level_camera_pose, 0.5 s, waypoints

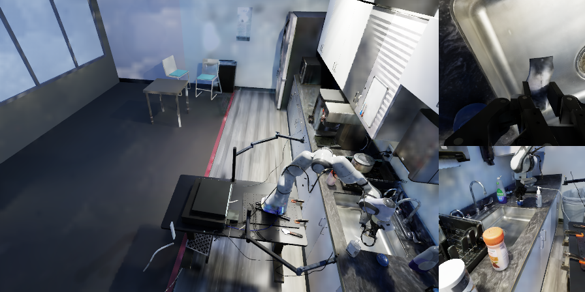R 1046 1405 838, 11 99 1, 56 -7 83, 26. Camera 1500, 0 61 79, 100 0 0
R761851459511599501556493583026

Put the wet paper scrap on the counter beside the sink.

R745852420506600501584495554000
